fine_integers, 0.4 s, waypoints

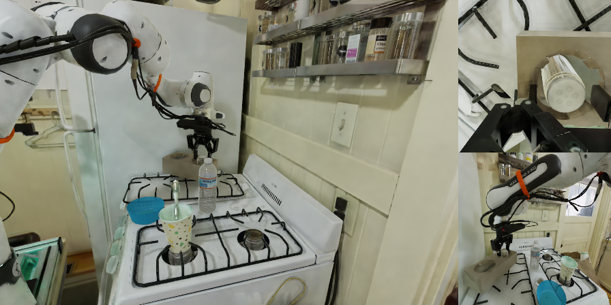R 599 341 158, 0 0 -100, -64 77 0, 61. Camera 254 -528 482, 46 84 -30, 88 -46 5
59935,34094,15818,-10749,29504,-56,6094

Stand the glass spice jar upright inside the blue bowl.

59913,34142,15784,-10749,29506,-54,1555
